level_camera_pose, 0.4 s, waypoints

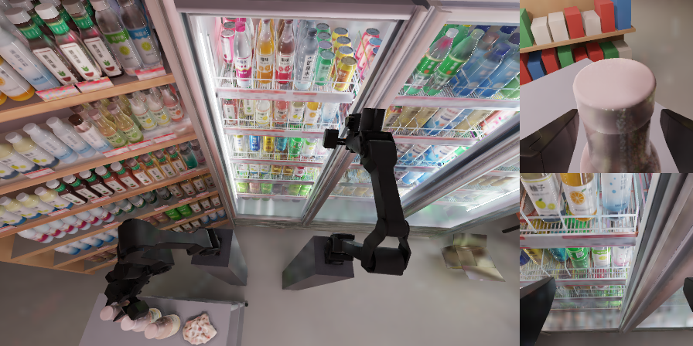R 304 594 495, 5 66 75, 100 2 -8, 85. L -482 850 -33, -62 32 -72, -74 8 67, 53. Camera 1012, 0 86 51, 100 0 0
R576648374505566575600502492085 L379712242438532428426508567053

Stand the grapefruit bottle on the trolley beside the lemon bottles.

L379704242439532428426509567054
